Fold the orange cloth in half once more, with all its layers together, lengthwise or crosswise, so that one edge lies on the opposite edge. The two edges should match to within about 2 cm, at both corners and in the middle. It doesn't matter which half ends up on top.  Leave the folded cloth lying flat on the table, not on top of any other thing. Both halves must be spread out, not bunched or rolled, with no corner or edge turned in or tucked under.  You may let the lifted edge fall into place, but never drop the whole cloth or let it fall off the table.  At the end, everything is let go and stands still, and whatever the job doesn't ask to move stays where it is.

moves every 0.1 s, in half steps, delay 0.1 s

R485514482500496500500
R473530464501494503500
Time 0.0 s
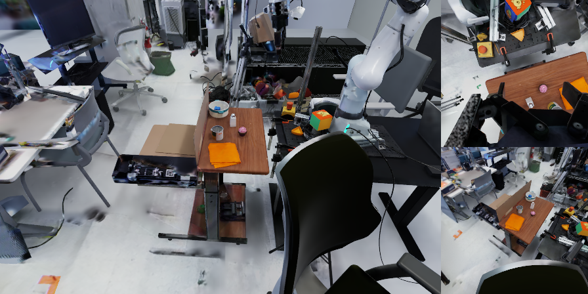C539 R570604551517598492466498406088e674535526

R458546446501490503492
R449556434500488504492
R448560428498490503494
R463542446498494503500
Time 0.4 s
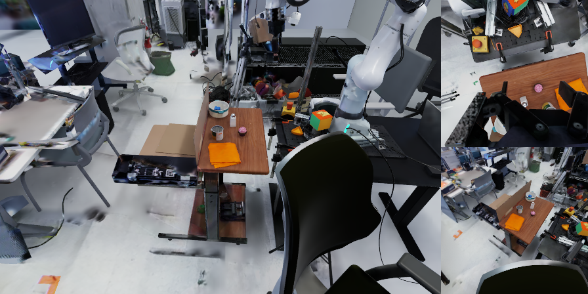C539 R565610544516598494472498404080e671534526

R463542449498496503495
R460542447498494503495
R454550437499494506495
R466540448
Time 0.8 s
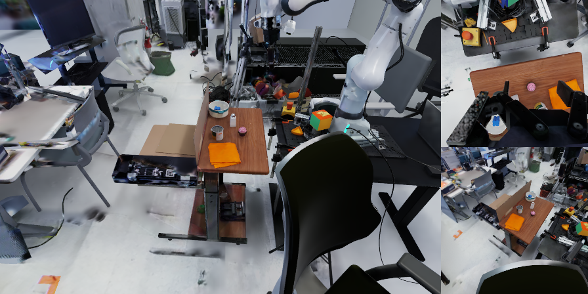C539 R559617537515599495477498403075e666534526

R465544446498496503495
R462546444498494503495
R456552438498492503500
R467540451
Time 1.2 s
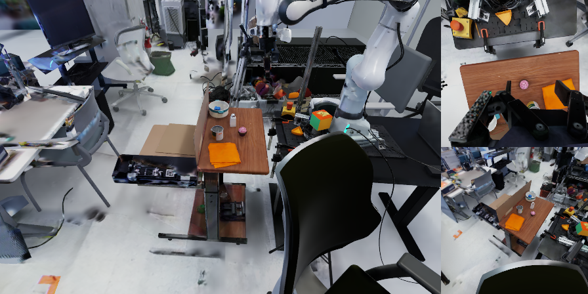C539 R553623529514599496482498402070e662534526

R463544449498496503494
R460546447498496503494
R453550438497494505500
R465540450
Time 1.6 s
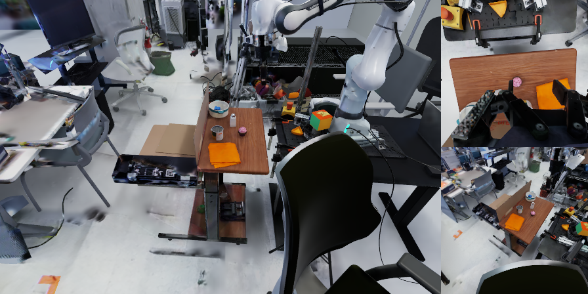C539 R548630522513599497487498401064e656535526

R462542448498494503495
R458544446498494503495
R451550439498492503500
R459536451
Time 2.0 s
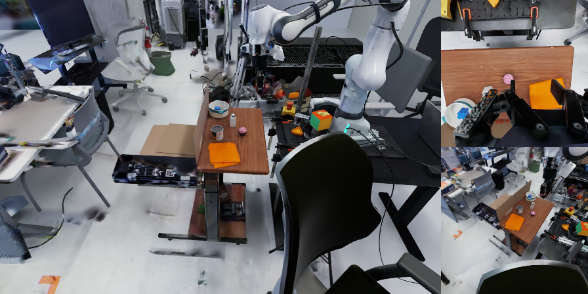C539 R543637515511599497492498400059e650535525

R456540449499496502495
R452544449499494502495
R446550443500492504500
R456540457501494503500
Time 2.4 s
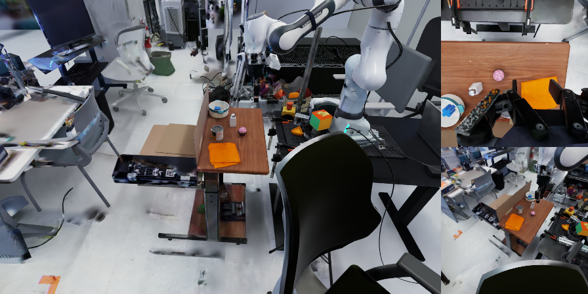C539 R538644507510599496496497400054e643537524

R456544457501494503495
R452546456502494504495
R447554449502492504500
R457542459503494502500
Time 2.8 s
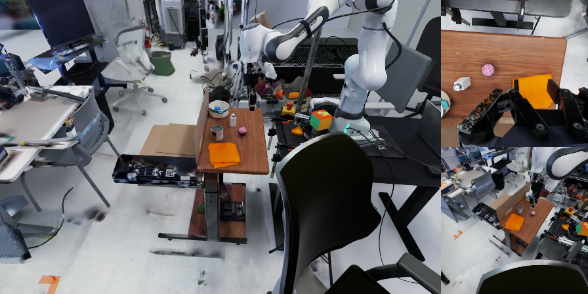C539 R533651500509600496501496400049e636539523

R456546457503494502495
R450550455502492504495
R447558449502490504500
R456544461502494504500
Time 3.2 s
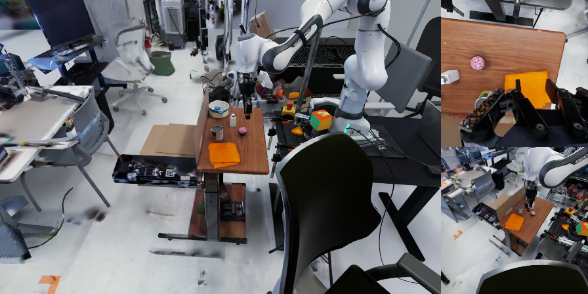C539 R528658493508600497506497400044e628543522

R455550458502494504495
R454554457502492504495
R449560450502492504500
R459548460501494503500
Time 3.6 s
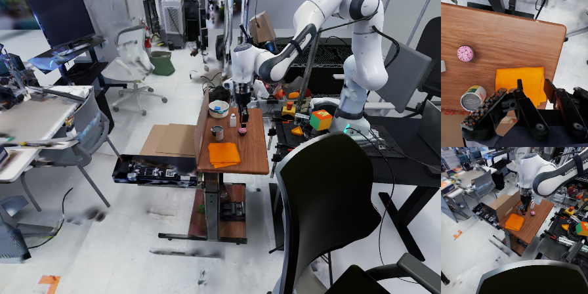C539 R523666487506600498511497401039e621547520

R457554459501494503495
R454558460502492504495
R450566455501490506500
R461552464502494504500
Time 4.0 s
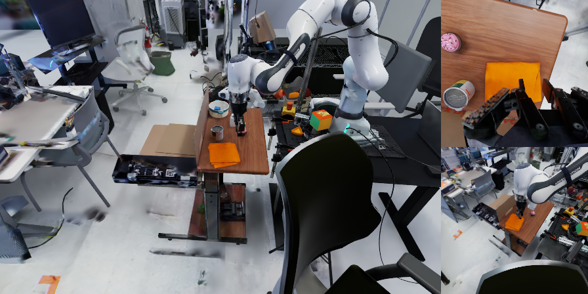C539 R518674481505600498516497401034e614552518

R461558464502494504495
R459562463502492504495
R456568461501492506500
R463556468502494504500
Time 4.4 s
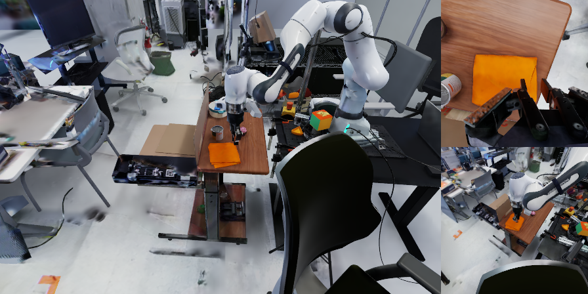C539 R514683475504600499521498402029e607558515

R466554475502494504495
R469548481502496504495
R471542487
R476538490502496504500
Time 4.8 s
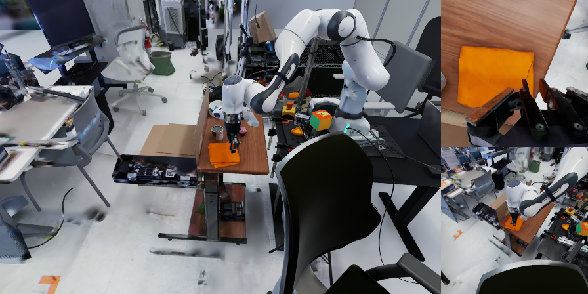C539 R511691471503600499524498403024e602564513

R476532493
R480526495
R482522496
R482520496502498504500
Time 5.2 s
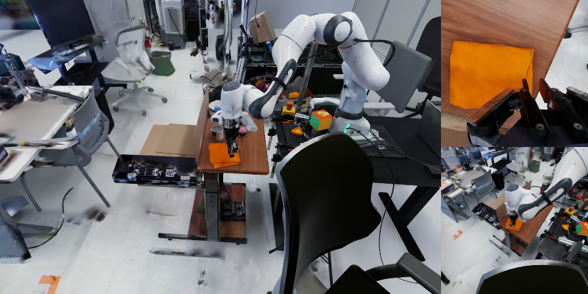C539 R509696469503600498526498403024e600568512

R483520497
R483520497502496504500
R487514499
R487510502
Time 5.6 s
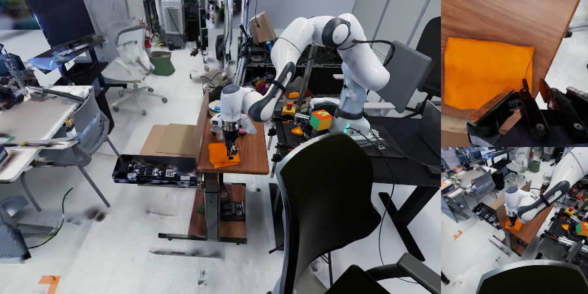C539 R509699468502600498527498404024e598569511

R487504502
R489502503
R489502503
R491502504
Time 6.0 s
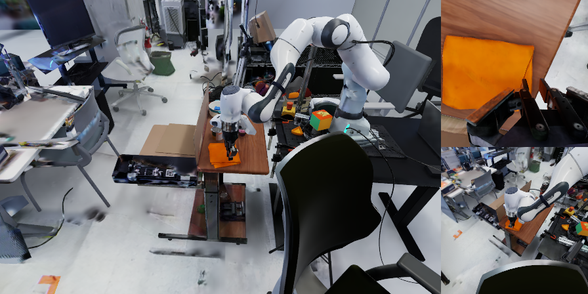C539 R508699468501600498527498404024e598570511

R492502502
R494502501
hold
hold
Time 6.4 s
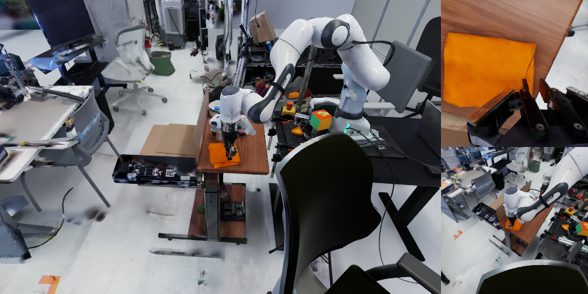C539 R507699468501600499528499404024e598571511

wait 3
R503504499
R503510495
R503512495
R503516495
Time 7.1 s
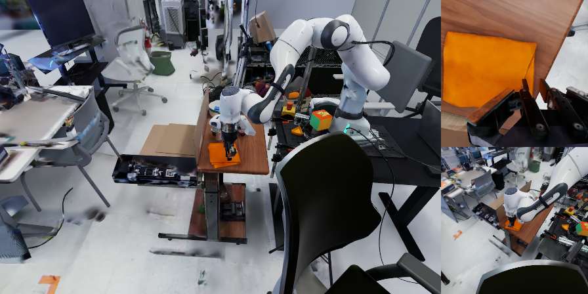C539 R507700468501600499528499404024e598571510

R503516495
R502514497
R503514495
R501516494
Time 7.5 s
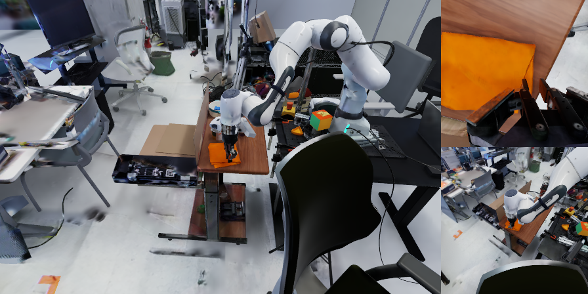C539 R508702467501600499528499404024e597572510

R500514496
R500516496
R499516497
R499514497500504500500
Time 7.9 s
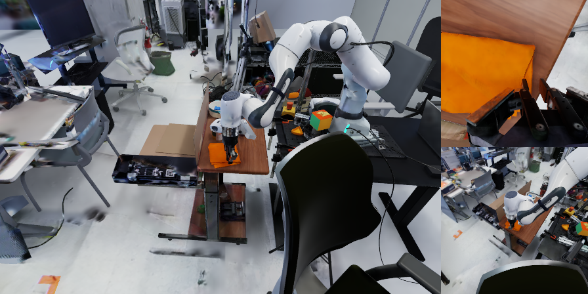C539 R508704467501600499529499404024e596573509

R498512499
R498512499
R498512499
R499512497
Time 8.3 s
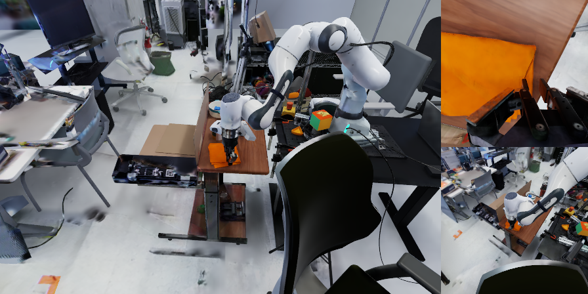C539 R508706467501600499529499404024e596574509

R499512497
R499514497
R501514498
R500514500
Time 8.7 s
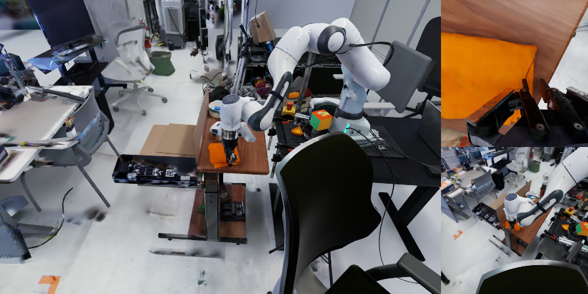C539 R508708467501600499529499404024e595575509

R500514500
R500516500
R500520500
R500522500
R500522500
R500500500500500500500
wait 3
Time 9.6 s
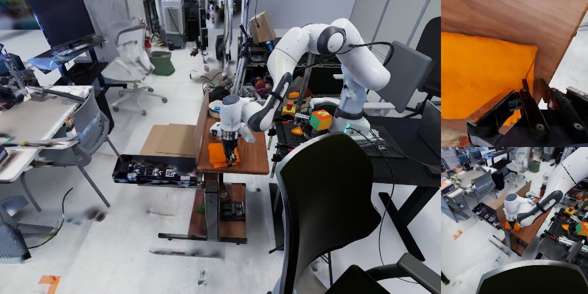C539 R507709467501600499529499404024e595576509

R503502499
R503500499
R503496499
R503496499500500500477
R503496499500500500477
R504496500500500500480
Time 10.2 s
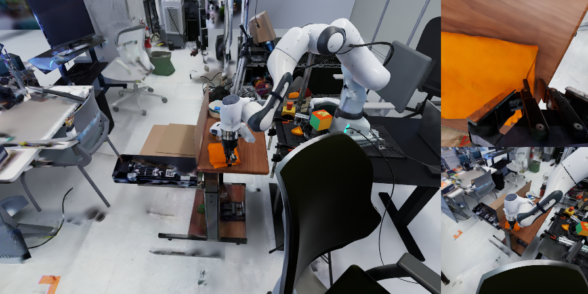C539 R507708467500600499529499404016e595576509

R504498500499502497489
R506498501499502497491
R506498501499502497491
R506498501499502497491
R506498501
R506498501
R506498501
R506498501
R505468503507502507491
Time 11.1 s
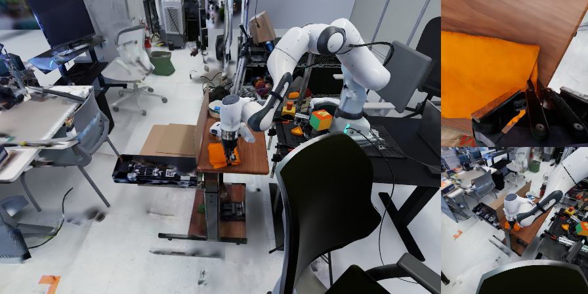C539 R507708467501600499529499404009e595576509

R504438505516504517491
R504408509526508526491
R505388515534510533491
R507386523535514531491
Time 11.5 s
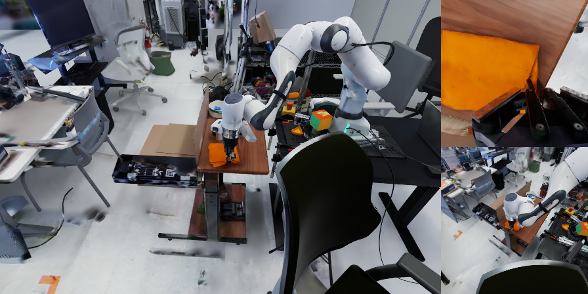C539 R506703467495600506526507404009e598572507

R510392534534516528491
R507420554524518522491
R503444568514516516491
R501474578495512509491
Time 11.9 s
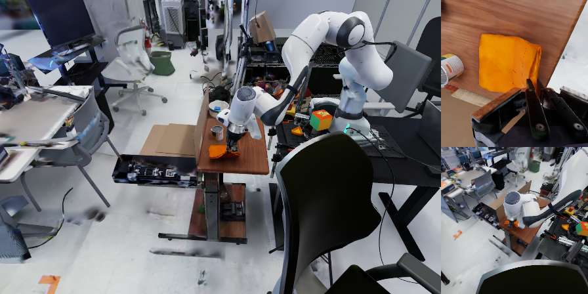C539 R506690471484596521515524404009e606564502

R498492579482506503491
R498496557479502504491
R498500546474498500491
R501498529474494500491
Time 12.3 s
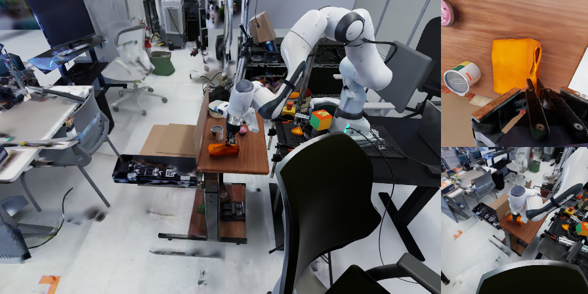C539 R505690483485597518508520402009e607561507

R503498518473492502491
R502494513477492502491
R501492510480492502491
R500492507482494503491
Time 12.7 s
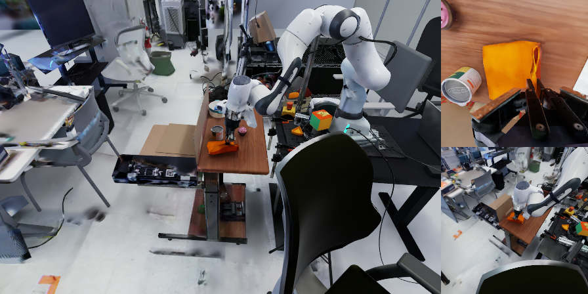C539 R505693487486599508508509401009e605561513

R500492504483494504491
R499494506483494504491
R498494508483494504491
R495494509483494504491
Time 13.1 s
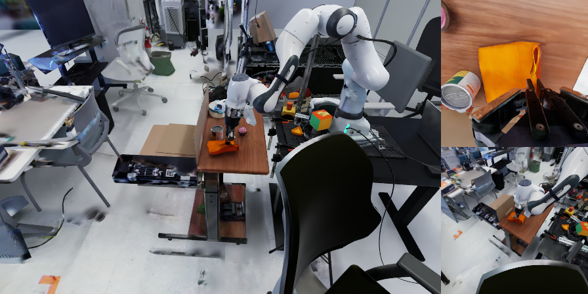C539 R506694489487599500508501400009e604561517

R494492506488494504491
R494492501491494506491
R493492496496494507491
R495492492496494507491
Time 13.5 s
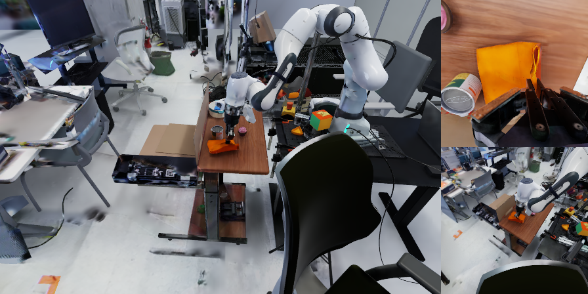C539 R506694491488599496508497400009e604561520

R495490492496494507491
R494490494497494505491
R497492498498496503491
R497492501
